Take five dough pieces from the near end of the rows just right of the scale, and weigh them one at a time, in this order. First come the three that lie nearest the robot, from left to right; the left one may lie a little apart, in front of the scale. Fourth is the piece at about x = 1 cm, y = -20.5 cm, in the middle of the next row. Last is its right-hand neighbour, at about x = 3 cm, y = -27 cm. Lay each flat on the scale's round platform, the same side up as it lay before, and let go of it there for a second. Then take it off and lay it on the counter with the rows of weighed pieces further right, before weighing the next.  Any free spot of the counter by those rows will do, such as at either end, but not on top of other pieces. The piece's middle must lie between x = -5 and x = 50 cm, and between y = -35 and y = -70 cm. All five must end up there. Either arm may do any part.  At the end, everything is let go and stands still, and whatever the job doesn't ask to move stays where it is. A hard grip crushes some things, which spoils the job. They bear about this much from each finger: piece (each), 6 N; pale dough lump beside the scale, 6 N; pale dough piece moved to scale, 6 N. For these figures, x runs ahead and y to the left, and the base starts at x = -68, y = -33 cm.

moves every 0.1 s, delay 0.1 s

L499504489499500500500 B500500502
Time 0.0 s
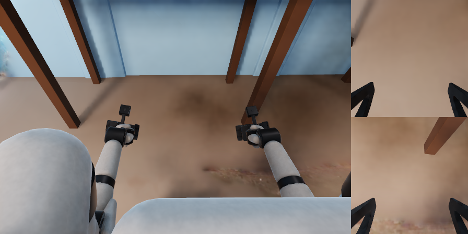C546 R585658385512568572598479503089e574602269 L439657384484567572597523500090e453602268

R497504498 L495507477498500501500
R497504498 L493515460496499501500
R498503498 L490521449494498501500
R497503498 L489523441492498501500
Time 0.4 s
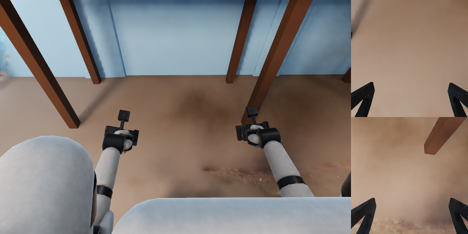C546 R585658385512568572598479503089e574602269 L439660375484570570598522500090e453604260

R497503499 L489523438490498502500
R499502499 L488522438489498502500e502506456
L490522438489498502500e504504458
L491523438489498501500
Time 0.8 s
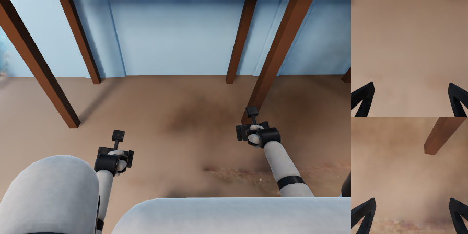C546 R585658385512568572598479503089e574602269 L435668354482577561597523500090e452607245

L493523438489498501500
L491522437489498501500
L493521438489498500500
L493521438490498500500
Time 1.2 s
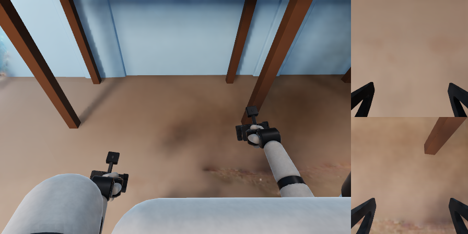C546 R585658385512568572598479503089e574602269 L432678326479586546597524501090e453606229

L493520439491499501500
L495519446492500500500
L495516453494500500500
L496510467
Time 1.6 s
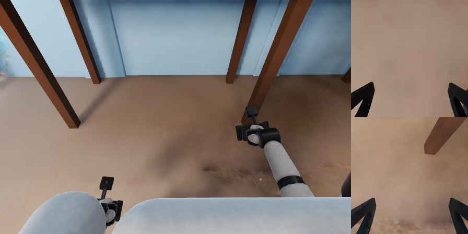C546 R585658385512568572598479503089e574602269 L429686303477592533597524500090e454604216

L498506476499501500500
L500503488
L499499498
L500497503
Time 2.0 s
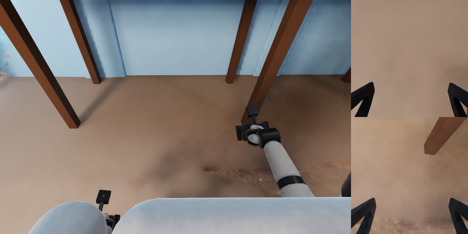C546 R585658385512568572598479503089e574602269 L428690293477593530597524500090e455601210

L500497504
L499497504
L500497503
L500497503
L500498502
hold
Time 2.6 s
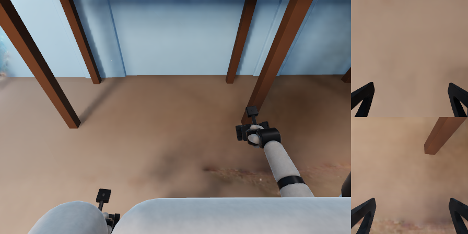C546 R585658385512568572598479503089e574602269 L428689294478592531597524500090e454601210

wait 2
R498496503501499500500e502499502
R494485511502496500500e508495505
R488471521504492499500e516489510
R484452531507488498500e525481516
R480439535508485498500e532473520
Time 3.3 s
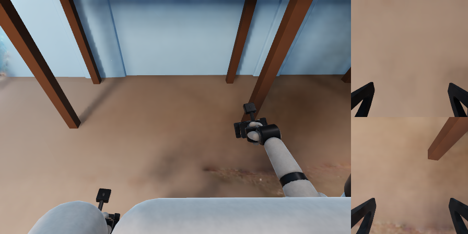C546 R581652389507566574597479510089e578599271 L428689294478592532597524499090e454601210

R478435530506483497500e537465522
R477434523505481496500e541456522
R479435514503481494500e543446520
R487440502499482493500e543437516
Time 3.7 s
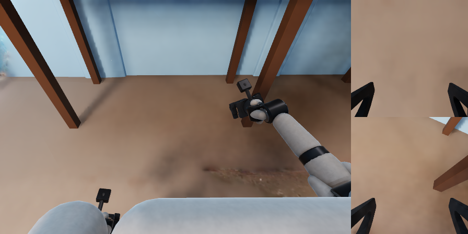C546 R570628399489561579591475532089e592585279 L428689294478592532597524499090e454601210

R498444491496484492500e541429510
R512450480493488491500e538422502
R525457470491492491500e533418493
R537461461489497492500e527417482
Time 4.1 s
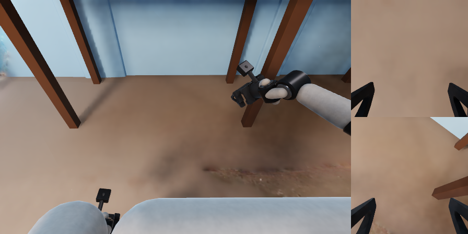C546 R566609393478568570580471553089e607557282 L428689294478592532597524499090e454601210

R548461454488502494500e521418472
R553460449488507496500e514422462
R554460444489511498500e507429454
R551462441491514501500e502438448
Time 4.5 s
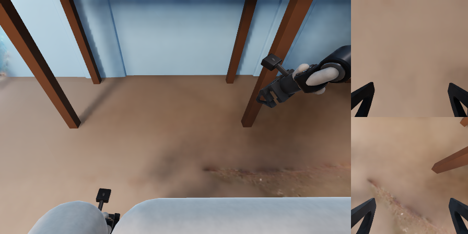C546 R583596373484581557581477555089e615527271 L428689294478592532597524499090e454601210

R545464442493516504500e497448445
R537467444494517506500e493459445
R527470450496516508500e491469449
R518474458498514509500e490478454
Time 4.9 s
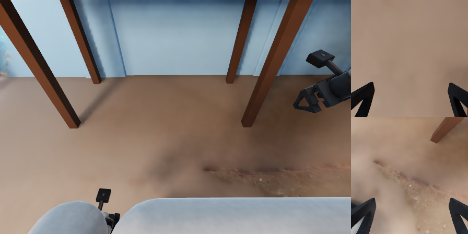C546 R599584350490586549592489538089e614508251 L428689294478592532597524499090e454601210

R513481465499511508500e491485461
R507485475500508506500e493491471
R503491485501505504500e496495482
R500498492e498498492
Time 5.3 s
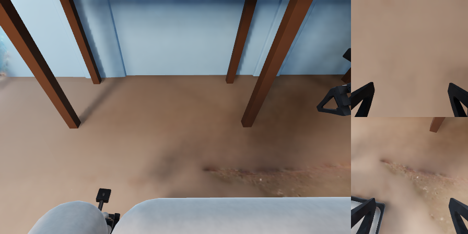C546 R604577337489586550597499524089e611502237 L428689294478592532597524499090e454601210

R500500497
hold
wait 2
R499494499e500493501 L500493500e500493500
R499487500e500486501 L500486500e500486500
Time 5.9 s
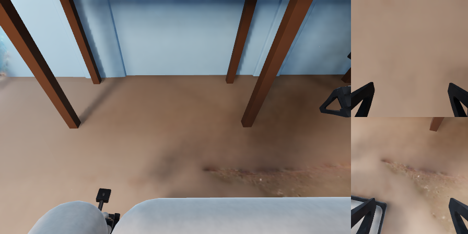C546 R604577336489586550597500523089e611501235 L428689294478592532597524499090e454601210

R500481500e500481501 L500481500e500481500
R500477501e500479500 L500479500e500479500
R500476501e500479500 L500479500e500479500
R500477501e500479501 L500479500e500479500
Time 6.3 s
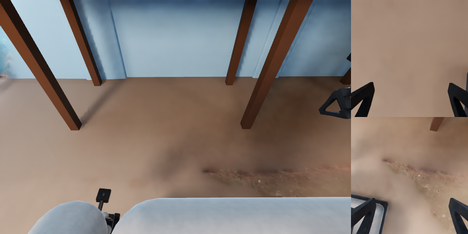C546 R607575333488586549597500523089e613499233 L431686293478592532597524499090e457599209

R500477501e500478501 L500479500e500478500
R500477501e500478501 L500479499e500478500
R500477501e500478500 L500479499e500478500
R500477501e500479500 L500479499e500479500
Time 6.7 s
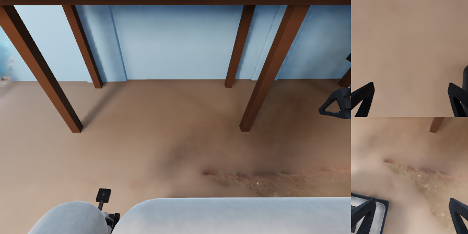C546 R604574335488586549597500523089e610497235 L428684294478592532597524499090e454597210

R501477501e500479500 L500479500e500479500
R500477501e500479500 L500479500e500479501
R501477501e500478500 L500479499e500478500
R500477500e500478501 L500479499e500478500
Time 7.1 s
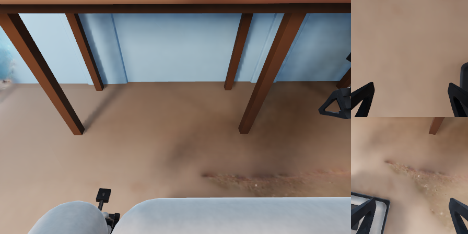C546 R604574332489586549598500522089e610497232 L428685293478592532597524498090e453597209

R500477501e500478500 L500479499e500478500
R501478500e500479500 L500479499e500479500
R500477501e500479500 L500479499e500479500
R501477501e500479501 L500479499e500479501
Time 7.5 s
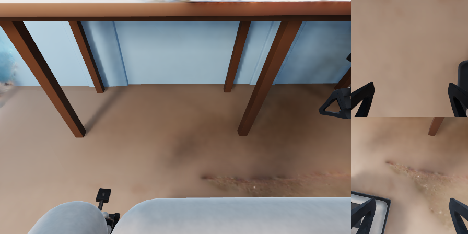C546 R606579334488586549597500523089e613502234 L430689294478592532597524499090e456602210

R500477501e500478501 L500479499e500478501
R500478500e500478501 L500479499e500478501
R500477501e500479501 L500479499e500479500
R500477501e500479501 L500479499e500479500
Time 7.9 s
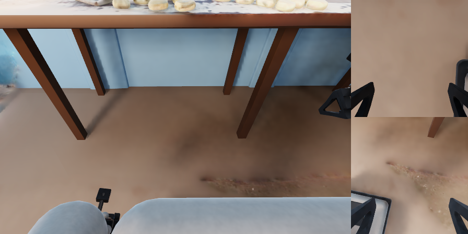C546 R607578333488586549597500524089e614501232 L431689291477592532597524500090e458601207

R501478500e500479501 L500480499e500479501
R501477501e500479500 L500479499e500479501
R501477501e500479501 L500479499e500479500
R500477501e500479501 L500479499e500479501
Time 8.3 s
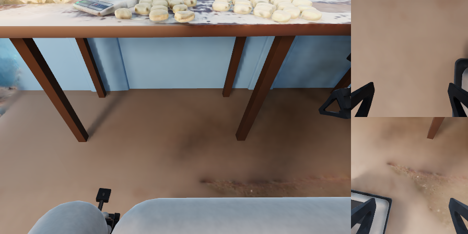C546 R604578335488586549597500523089e611501235 L429689295478592532597524499090e455601210

R500478500e500479501 L499479499e500478501
R500478500e500478501 L500479499e500478501
R501477501e500478501 L500479499e500479501
R500478500e500479501 L500479499e500479500
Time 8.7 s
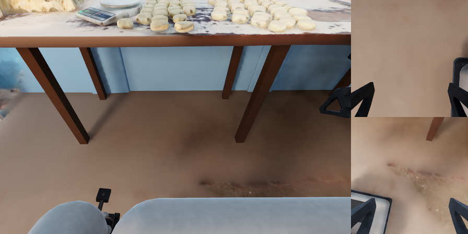C546 R605577333489586550598500522089e610502232 L429689294478592533597524498090e454602209

R502485497e500480501 L500481498e501478501
R502487494497501500500e501479501 L501480497e502476502
R499474504e501478502 L500480498e501477502
R500472505e500478500 L501480499e501478501
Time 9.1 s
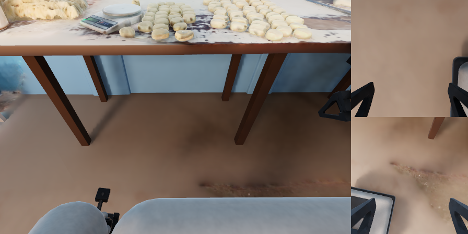C546 R603580332487586549597502522089e610502233 L427689293478592532597524499090e454602208

R502476502e500479500 L501481499e501478501
R501478500e500479500 L501481499e501479501
R500478500e500479500 L501481499e501479501
R500478501e500479500 L502481499e501479501
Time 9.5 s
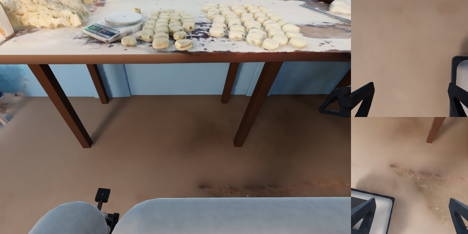C546 R606575337487586550597501523089e613499236 L430686296477592532597524499090e456599211

R501479500e500479501 L502481499e500479501
R501479500e500478501 L501481499e500479501
R501478500e500478501 L501480499e500479501
R501479500e500478500 L501480499e501479501
